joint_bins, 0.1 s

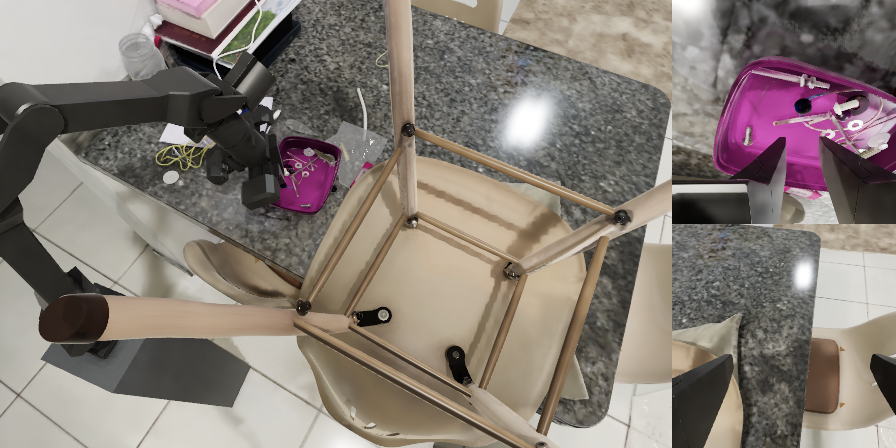R joints 1 69 74 -46 0 0, 348 -391 277, 76 2 -65, 2 -100 0, 86. L joints -18 103 71 -39 14 -139, 364 235 59, 22 -32 -92, 87 48 4, 20. Camera 21 -10 648, 43 17 -89, 36 -93 0

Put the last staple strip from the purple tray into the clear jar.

128 128 128 128 128 128 255 127 131 132 125 126 125 62
